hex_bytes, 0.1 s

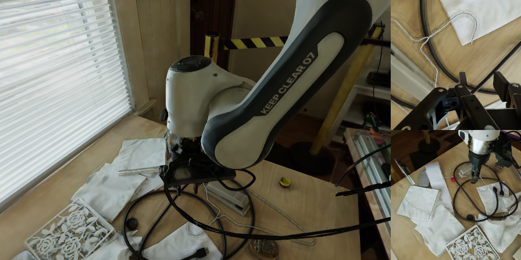R -15 497 352, -3 100 -1, -98 -3 -18, 40. Camera 600, 1 64 77, 100 -1 0

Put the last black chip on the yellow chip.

8218A380E8018038468AD
